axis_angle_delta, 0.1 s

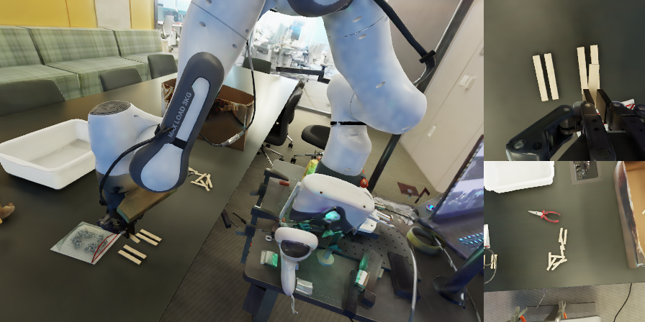R 456 346 80, 0 -1 -100, 15 99 -1, 9. Camera 89 662 599, 25 -82 -51, -91 -38 16

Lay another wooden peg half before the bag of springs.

position: -0.3 4.6 -2.5; rotation: 0.08 0.01 1.00 6.1; gripper: 0.0
